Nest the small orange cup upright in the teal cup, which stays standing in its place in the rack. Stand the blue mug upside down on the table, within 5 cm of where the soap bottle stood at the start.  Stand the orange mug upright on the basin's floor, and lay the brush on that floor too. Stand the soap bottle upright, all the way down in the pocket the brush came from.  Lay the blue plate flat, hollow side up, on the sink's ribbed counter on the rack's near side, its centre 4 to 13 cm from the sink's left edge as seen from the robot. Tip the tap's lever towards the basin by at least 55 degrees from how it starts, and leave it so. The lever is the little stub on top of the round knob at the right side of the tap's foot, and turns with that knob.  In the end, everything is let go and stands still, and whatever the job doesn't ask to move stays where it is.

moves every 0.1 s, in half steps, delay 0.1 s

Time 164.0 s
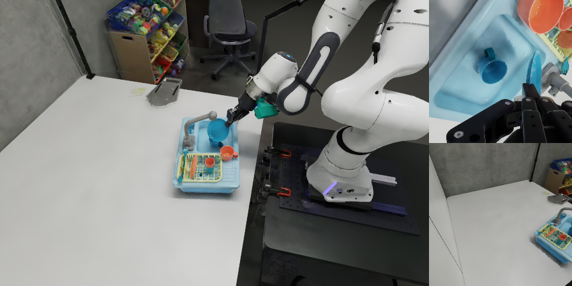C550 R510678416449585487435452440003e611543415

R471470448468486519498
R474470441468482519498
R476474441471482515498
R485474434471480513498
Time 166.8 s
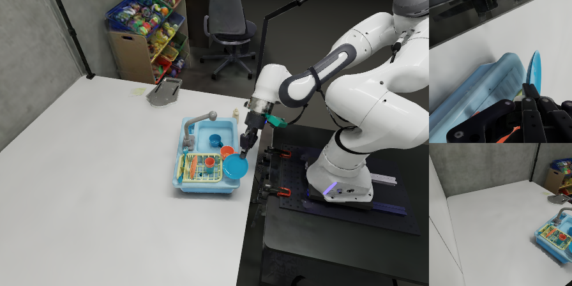C550 R522681382468574440452433443003e644574424

R492498501
hold
hold
R504500501
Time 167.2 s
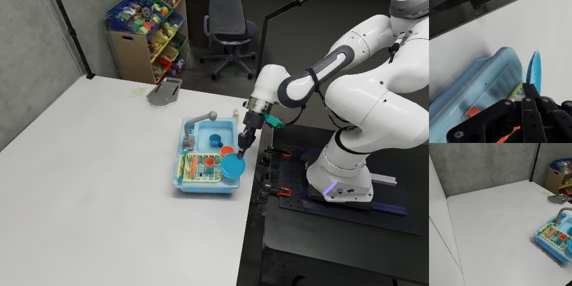C550 R520681382467573440453432443003e644575425

R504500499
R506500499
R506500499
R506500499
R506500499
R506500499
R506500499
R506500501
R504500503
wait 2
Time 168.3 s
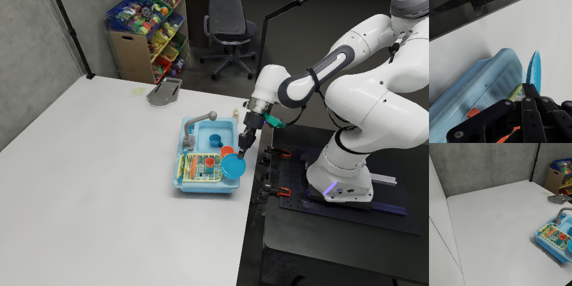C550 R521681382467573440453433443003e643575425

hold
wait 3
R498506500502496500498
R496516499502492500498
R496528499502492500498
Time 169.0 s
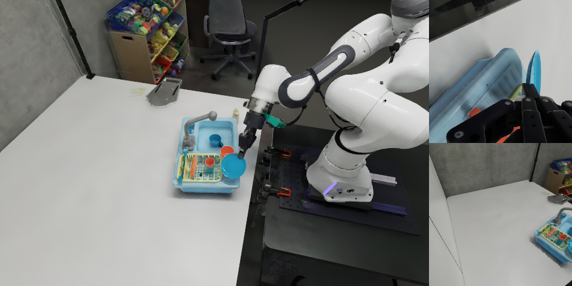C550 R521681382467574441454433442003e643575425

R496540499502492500498
R496550501
R493552503
R493546503
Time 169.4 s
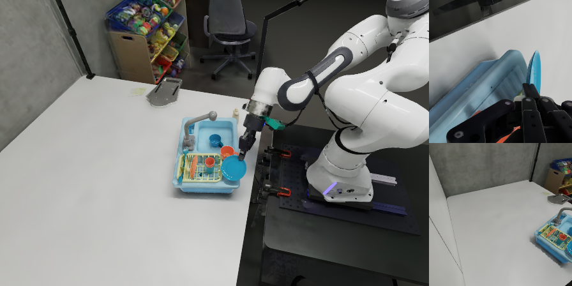C550 R521686381468574441455434440003e641575427

R491538503
R492530501498498500514
R492526499498498500511
R492532499498498500515
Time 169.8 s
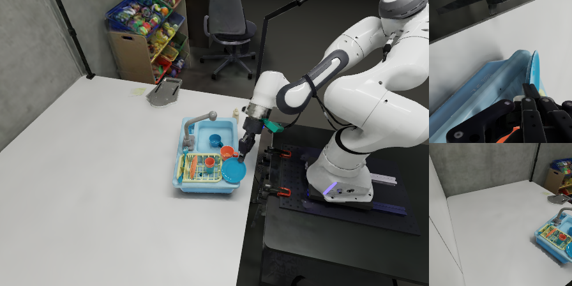C550 R521689382469575441455434440008e639576428

R492538497496498501506
R492536497
R491536496
R489532494
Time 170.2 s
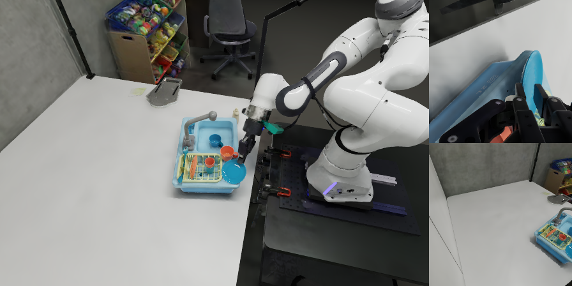C550 R522692383469575442455435439018e637577430

R487534492
R487534492
R488528490
R488528490
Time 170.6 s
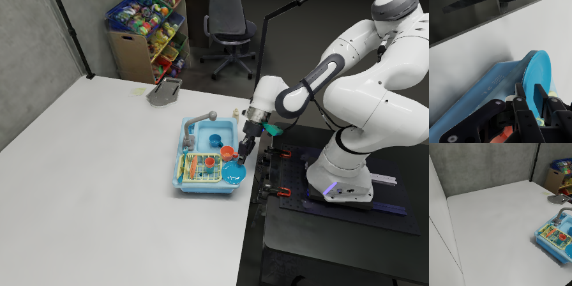C550 R522695383469575442455435439018e636578431

R488528490
R490524490
R488522490
R488518488
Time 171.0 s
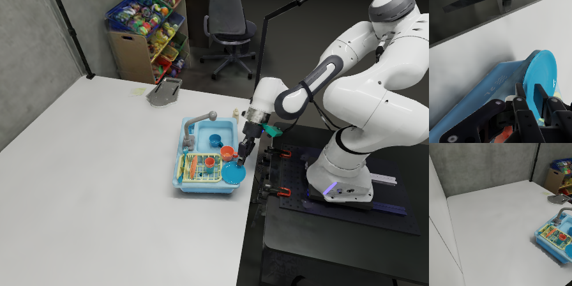C550 R522696384469575442455434439018e636579431

R490518488
R490516488
R490516488
R490514488
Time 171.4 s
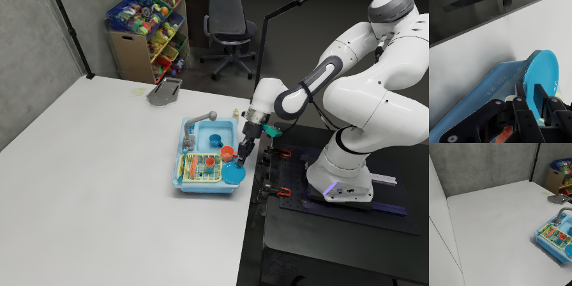C550 R522697383469575441456434439018e635581432

R492510490
R495506495
hold
hold
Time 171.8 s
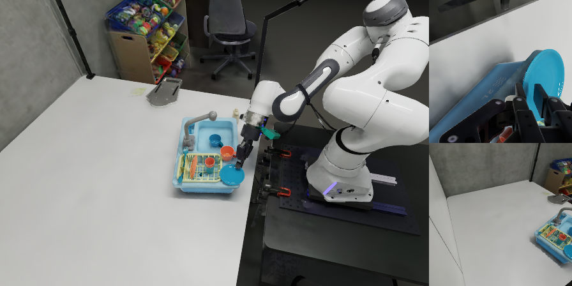C550 R520699382468573440456432441018e634584433

R506498503
R506498501
R506498501
R506498501
R506498501
R506498501
R506498501
R506498501
R510488510
R513478517
R516466525
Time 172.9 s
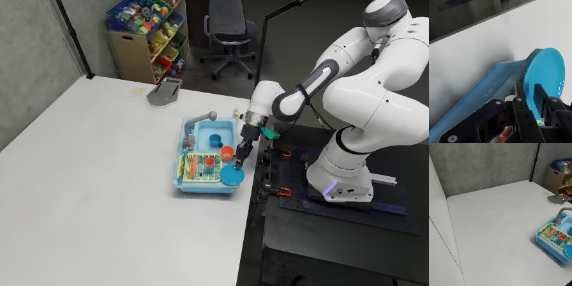C550 R520698383469574440456433440018e636584432

R519456528
R517444527499504492500
R514436527497506483500
R507426528496508475500
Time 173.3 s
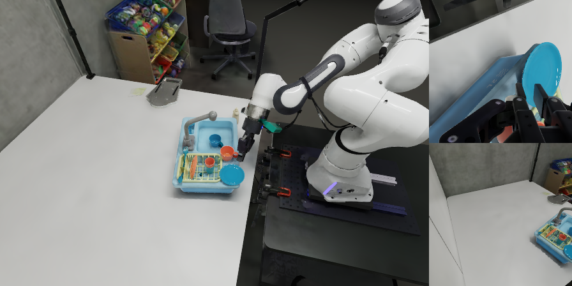C550 R522692388469574441454434441018e640580429

R501422527498512467500
R497428526498512467500
R498436524500512467500
R498450524499512471500e470434487
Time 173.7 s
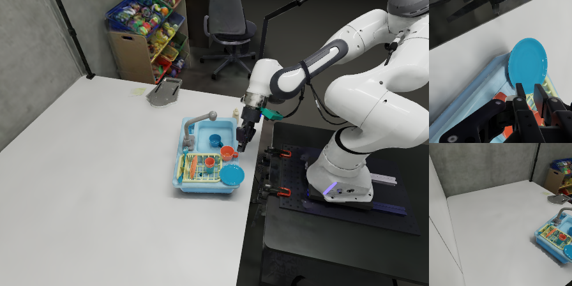C550 R522681391477577441444440444018e640572426

R495456526498512475500
R496470522499510484500
R497482518500506490500
R496488511499504494500
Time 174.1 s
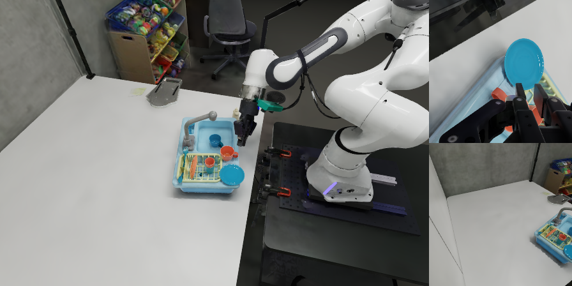C550 R522677394481579442437445445018e638567424

R494490509497504495500
R493490507497504495500
R492490509498504498500
R492492509
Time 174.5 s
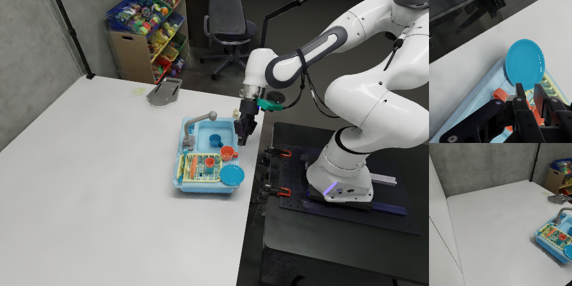C550 R522677394482579441436445446018e637566424

R495494505
hold
hold
hold
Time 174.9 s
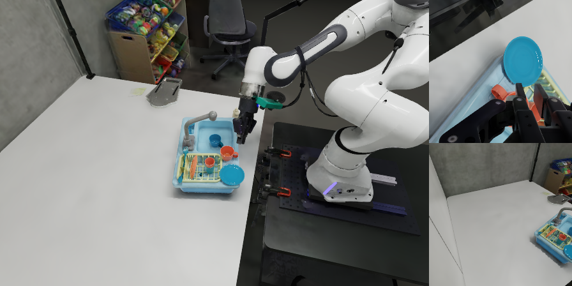C550 R521676395481579442435445447018e637565424

Re480474497
Re463452489
Re449430481
R499506506e435416474
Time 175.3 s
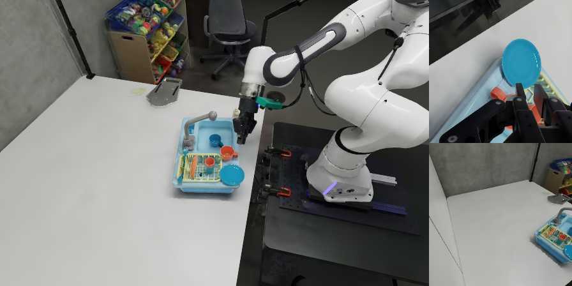C550 R521675394482577439434444449018e634561423

R501508506506498501500e429410467
R506508503e428410461
R508508501e428416457
R508506499e433426456
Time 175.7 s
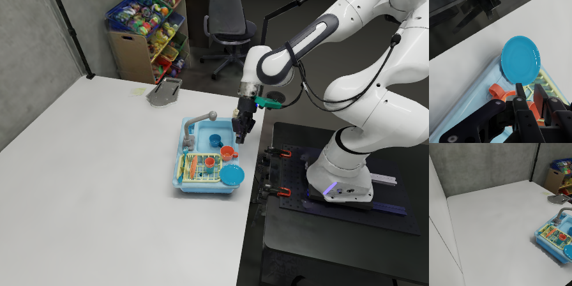C550 R521676395482579441435445447018e624550419

R506502499e435434456
Re435442456
R496496497e435446456
R494496497e431450453
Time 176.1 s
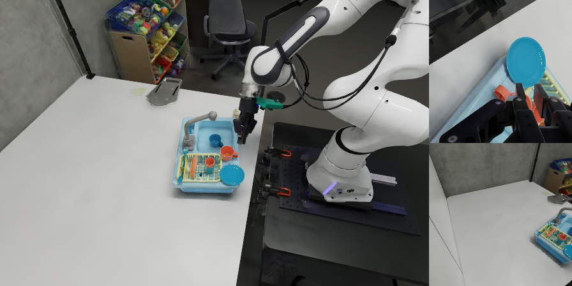C550 R522676395482580442435446446018e615541413

R494496497e429454451
R496498499e426456446
Re425460444
Re425464442
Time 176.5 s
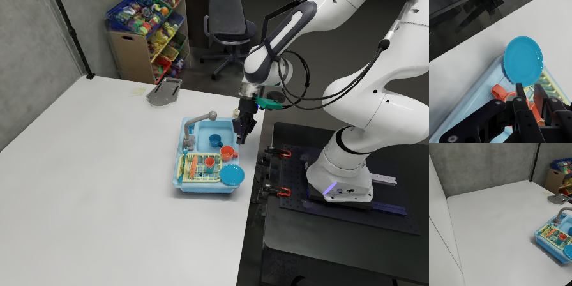C550 R521676395481580442435446446018e604533404

Re425468440
R500494500e426472436
R496492499e424474434
R496492499e425478430
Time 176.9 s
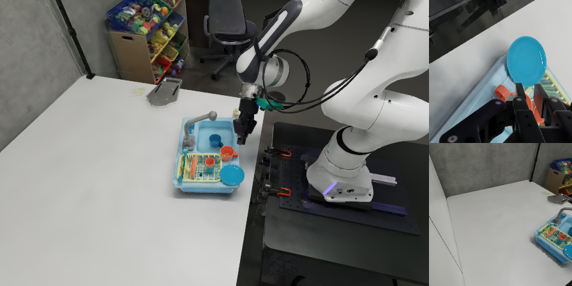C550 R522677395482580442435446446018e594529397

R497494495
R499496494
R503500492
R507504493
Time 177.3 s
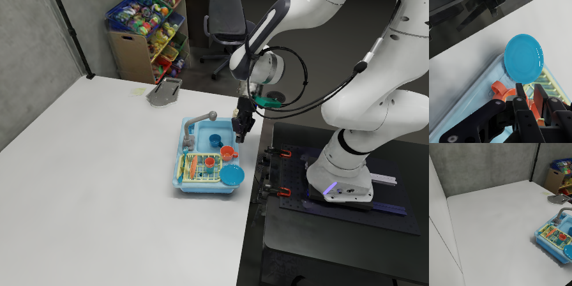C550 R520675396483580443436447445018e586527389

R507508493494504501500
R507510493
R502508490
R498506489
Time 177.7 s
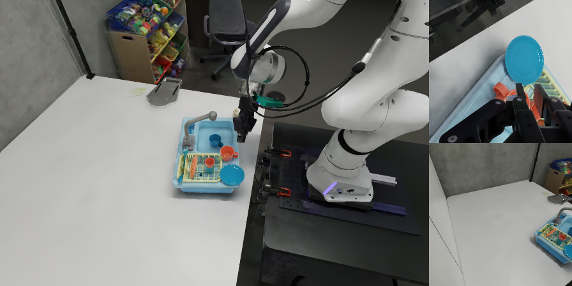C550 R522675396482579442435446446018e586526388

R495504493
R494504497
R496502501
R497502504
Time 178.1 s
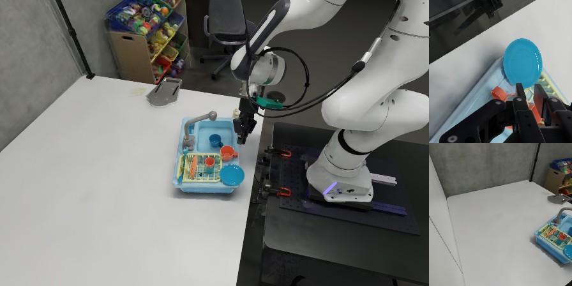C550 R522676394482578440435445447018e586527389

R497502506
R497502506
R497502506
R497502506
R497500504
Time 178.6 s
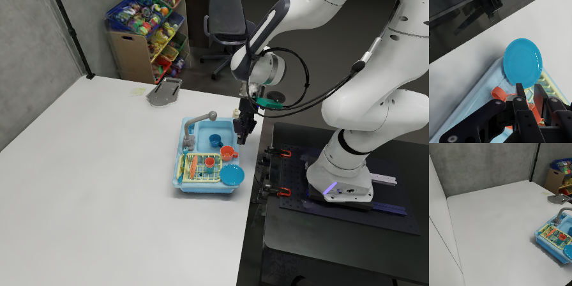C550 R522676394482578441435445447018e586527389

hold
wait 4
R498502510506502501500
R497502520509504504500
R493510537519506507500
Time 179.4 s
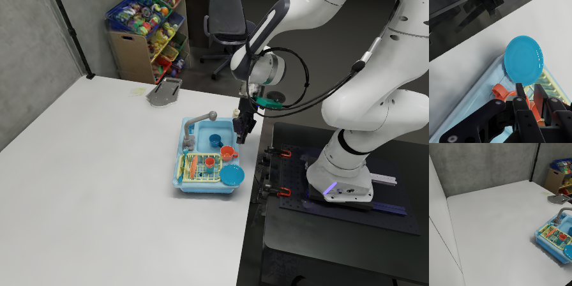C550 R521676396481579442435446447018e586527390

R493516550525506510500
R495524564534508514500
R497532573540508517500
R497538577539510519500
